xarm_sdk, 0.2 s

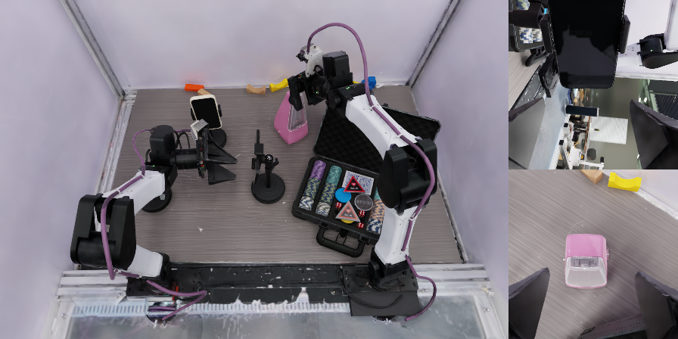R 519 -117 218, 72 45 -53, 54 -84 3, 86. L 260 99 219, 11 -99 -11, 0 -11 99, 86. Camera -175 18 965, 50 2 -87, -1 -100 -3
right.set_servo_cartesian([518.7, -117.3, 218.4, 177.3, -57.9, 34.9])
right.set_gripper_position(846)
left.set_servo_cartesian([259.9, 98.6, 218.9, 96.1, -0.8, 6.5])
left.set_gripper_position(843)

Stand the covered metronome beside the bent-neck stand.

right.set_servo_cartesian([530.3, -102.6, 198.0, 180.0, -56.5, 33.1])
right.set_gripper_position(850)
left.set_servo_cartesian([259.9, 98.6, 219.0, 96.1, -0.9, 6.5])
left.set_gripper_position(850)
